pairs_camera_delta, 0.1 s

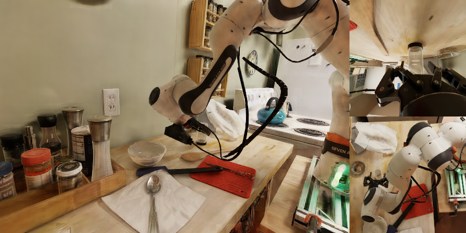R 136 74 841, 62 44 66, -64 -21 74, 81. Camera 323, 5 -97 -23

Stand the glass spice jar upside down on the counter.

position x=+4 y=-2 z=-2 rotation rx=-0.3 ry=-0.3 rz=+0.1 grip=-1
